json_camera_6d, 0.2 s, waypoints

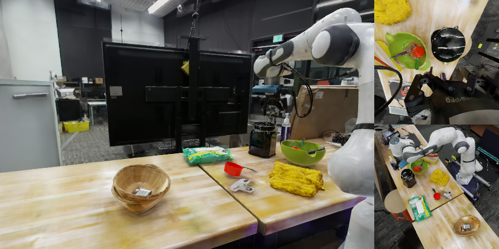R 470 -45 1041, 9 96 25, -56 -16 81, 88. Camera 352, 1 -98 -19
{"arm": {"position": [0.470, -0.045, 1.041], "rotation": [-0.821, 0.214, -0.529, -0.563, -0.158, 0.811], "gripper": 0.088}}

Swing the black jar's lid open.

{"arm": {"position": [0.465, -0.010, 1.048], "rotation": [-0.823, 0.214, -0.526, -0.561, -0.158, 0.813], "gripper": 0.088}}
